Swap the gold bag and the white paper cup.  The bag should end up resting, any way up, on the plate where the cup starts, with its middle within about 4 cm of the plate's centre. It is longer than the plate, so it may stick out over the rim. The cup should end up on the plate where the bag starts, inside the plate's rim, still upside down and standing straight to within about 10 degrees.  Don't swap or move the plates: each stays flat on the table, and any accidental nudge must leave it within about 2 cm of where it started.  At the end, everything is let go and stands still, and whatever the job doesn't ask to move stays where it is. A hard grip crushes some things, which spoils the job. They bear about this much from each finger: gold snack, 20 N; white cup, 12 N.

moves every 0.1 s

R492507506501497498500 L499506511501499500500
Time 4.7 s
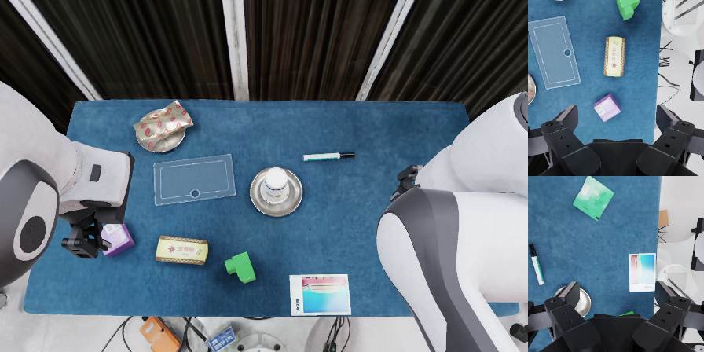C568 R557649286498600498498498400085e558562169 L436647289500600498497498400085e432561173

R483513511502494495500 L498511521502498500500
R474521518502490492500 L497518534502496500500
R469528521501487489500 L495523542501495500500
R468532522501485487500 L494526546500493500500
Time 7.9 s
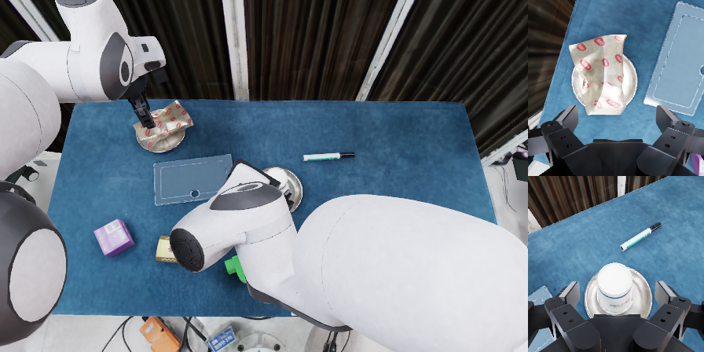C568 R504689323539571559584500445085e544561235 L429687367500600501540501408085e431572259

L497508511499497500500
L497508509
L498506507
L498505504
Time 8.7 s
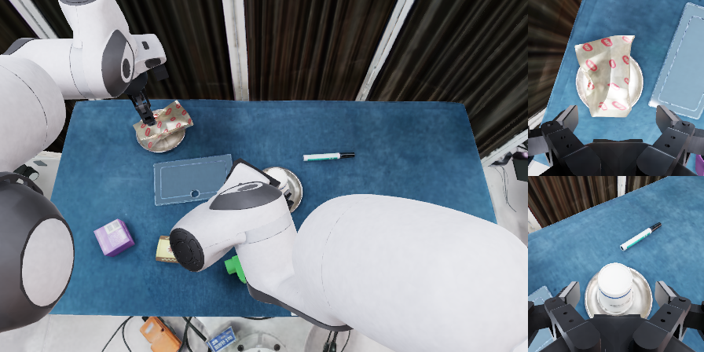C568 R504689323539571559584500445085e544561235 L428689369500600500542500409085e431575261

L499503501
hold
hold
hold
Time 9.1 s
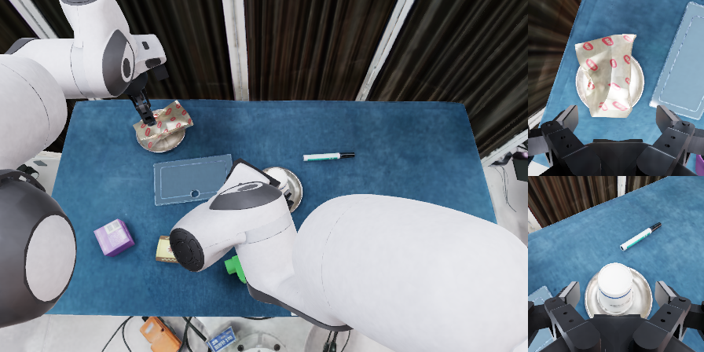C568 R504689323539571559584500445085e544561235 L428690370500600500542500409085e431576262

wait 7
L502508502
L503517504
L504528507
L504537510500499500500
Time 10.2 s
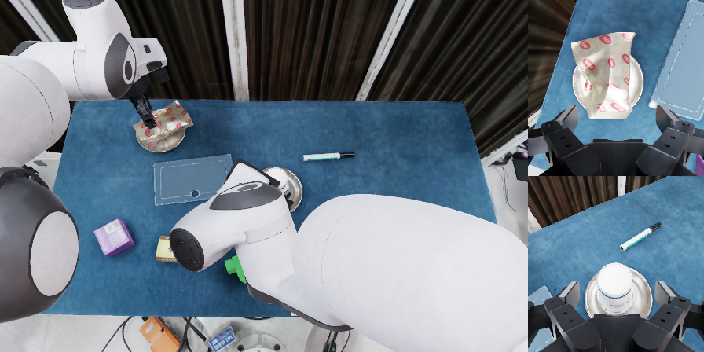C568 R504689323539571559584500445085e544561235 L428693369500600498542498409085e431577264

L505541513
L505542514502498500500
L505538512503499500500
L504533511503499500500
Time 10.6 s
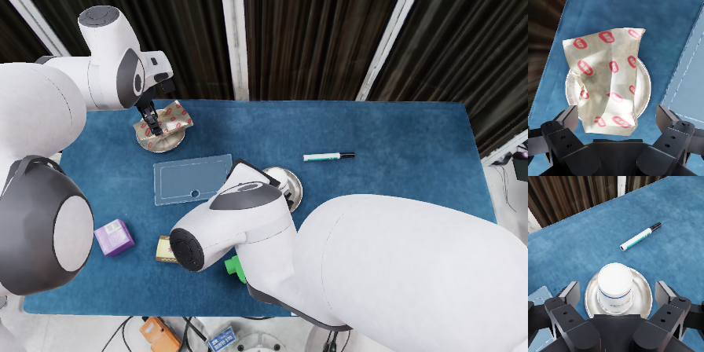C568 R504689323539571559584500445085e544561235 L428705370500600497544497410085e431583269

L504528510503500500500
L504524510
R503508506 L502519513503500500500
R506518513 L500516516503500500500
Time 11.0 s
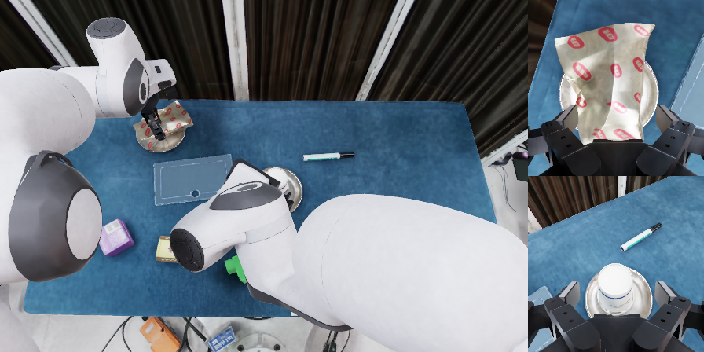C568 R504689323539571559584500445085e544561235 L428711371500600497544497410085e431586272

R511528521 L499513518503500500500
R513536525 L498512518503500500500
R509533522 L498509515
R507532521 L498510512
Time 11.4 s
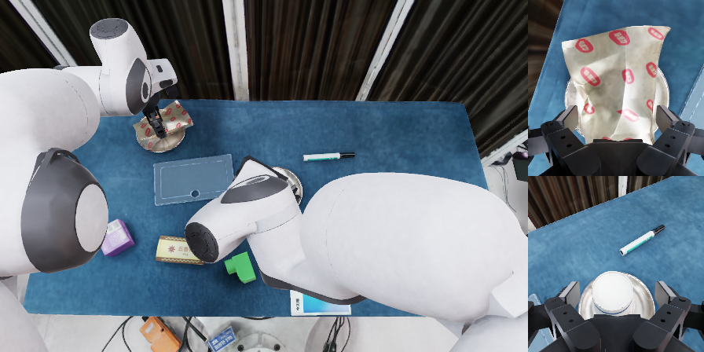C568 R508695328539570560584499446085e545563241 L427714374500600498544498410085e431589274

R505528520 L499511509
R505524519 L499511508
R506522517 L499511508
R504517513 L499509508
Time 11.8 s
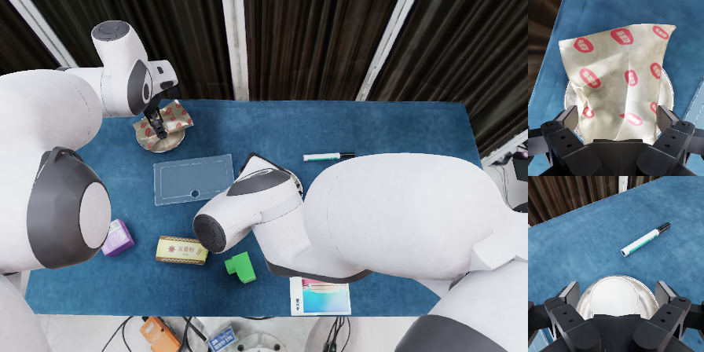C568 R511701332539570560584499446085e545567248 L427716374500600497544497410085e431591275

R503516511500502501488 L500508507
R503514510500502501488 L500508506503500500500
R503514510500502501492 L500509506503500500500
R504515510 L500510505503500500500
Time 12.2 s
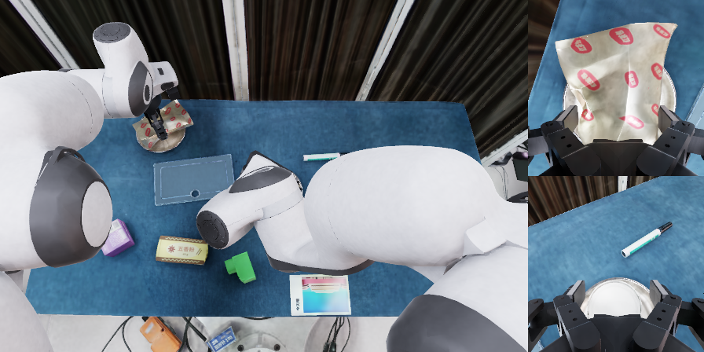C568 R512703334539570559584499446073e546569251 L427717374500600497544497410085e431592276

R504515510 L501511505
R504515510 L501510504
R502513508 L501508505
R501510506 L501506505
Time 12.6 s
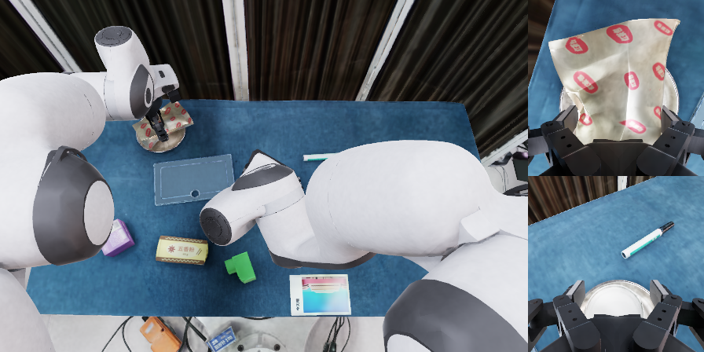C568 R513705336539570559584499445074e546570253 L427719374500600497544497410085e431593276

R500509505 L501504505
R500507504 L501503505
R501507504 L501503505
R501507504 L501503504
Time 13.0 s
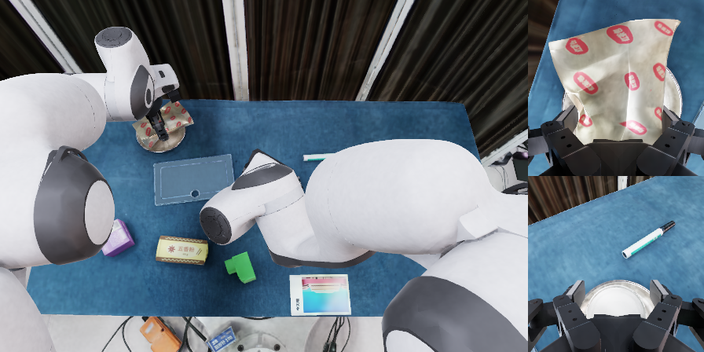C568 R512705336539570559584500445074e546570253 L427720375500600499544499410085e431593276

R501507503 L501502502
R501506502
R500503501
R500501501
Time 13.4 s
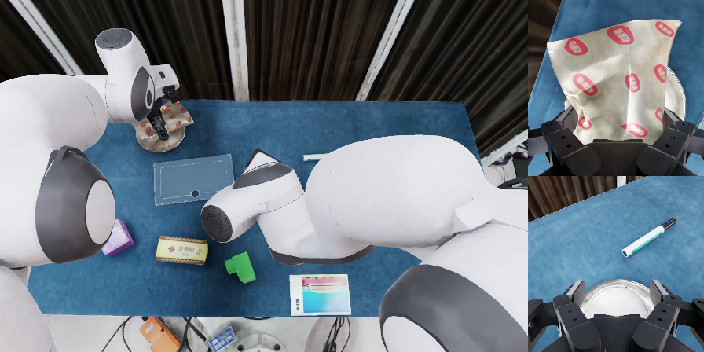C568 R513707337539571559583500444074e546572255 L427720376500600500544500410085e431593277

hold
hold
hold
hold
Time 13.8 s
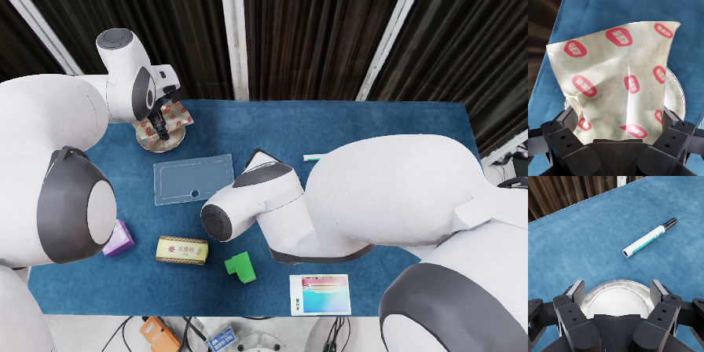C568 R513707337539571559583500444073e546572255 L427720376500600500544500410085e431593277

hold
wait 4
R500499499500499500475 L500499499500500500490
R500499499500499500475 L500499499500500500490
R500499499500500500478 L500499499500500500493
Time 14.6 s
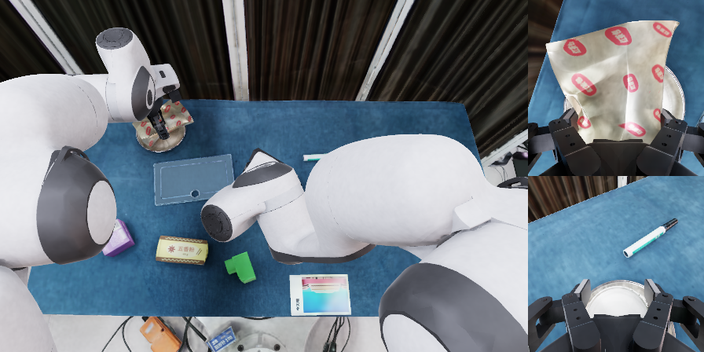C568 R513707337539571559583500445057e546572255 L427720376500600500544500410075e431593277

R501499498500500500487
R501499498
R501499498
R501499498
R501499498
hold
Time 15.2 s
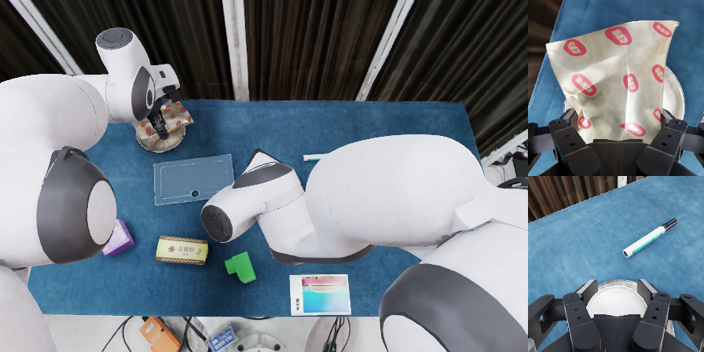C568 R513707337539571559583500445048e546572255 L427720376500600500544500410075e431593277

hold
hold
hold
R499490500 L500491500
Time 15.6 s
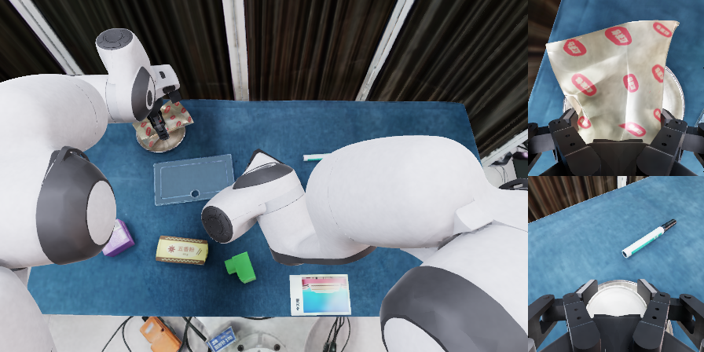C568 R513707337539570559583500445048e546571255 L427720376500600500544500410075e431593276

R499481500 L500481500
R499464500 L500464500
R499451498 L500448500
R499459497 L500454499
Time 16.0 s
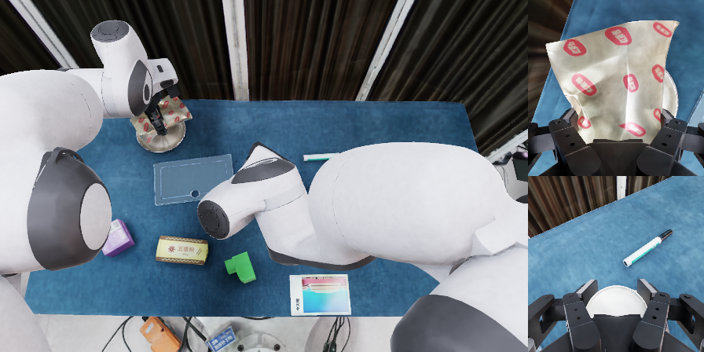C568 R512698338540569560583501444048e546568249 L427713376500600501544501410075e431590274

R500473496 L500466498
R501489495497498500500 L499482496
R501501495496499500500 L499494496
R500505496496499501500 L499498497
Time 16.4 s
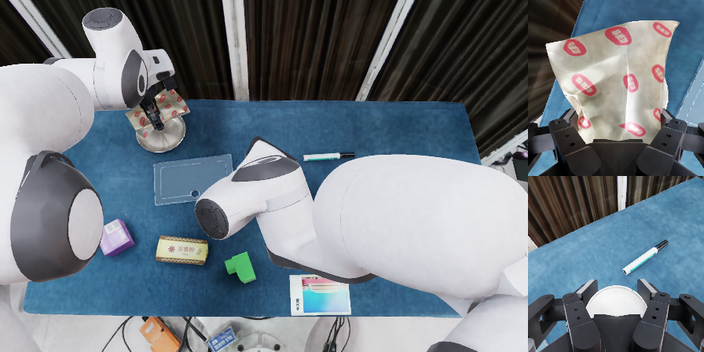C568 R513692337540569561583501444048e547564244 L427707376500600501544501410075e431586272

R499504498496499501500 L500498499
R498503499497499501500 L500496501
R498501500 L500496502
R498500501 L500496503
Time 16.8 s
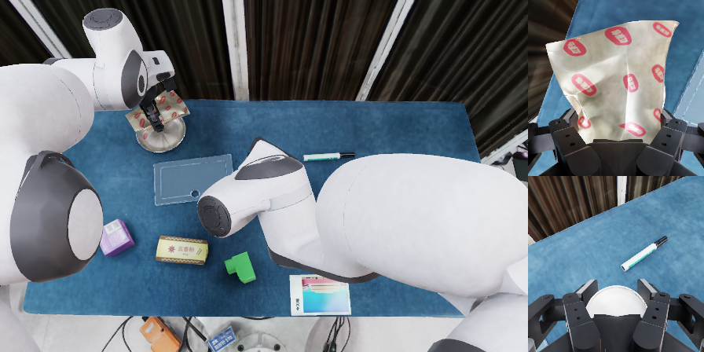C568 R513693336539571559583500445048e547564244 L427707375500600500544500410075e431586272

R498500501 L500497503
R498500502 L500498503
R499499502
R499499502
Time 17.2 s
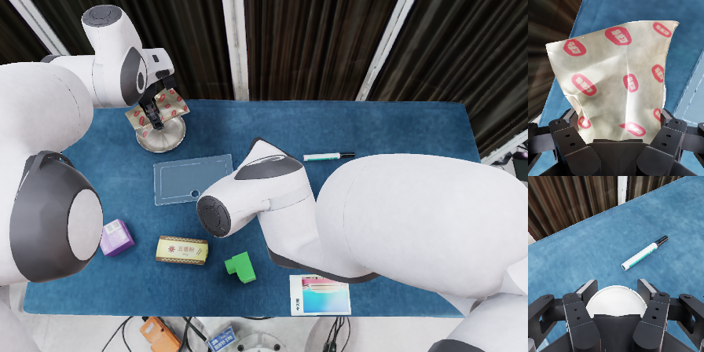C568 R513693336539571559584500445048e547564244 L427706375500600500544500410075e431586271

hold
hold
hold
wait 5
R506492499 L506493497
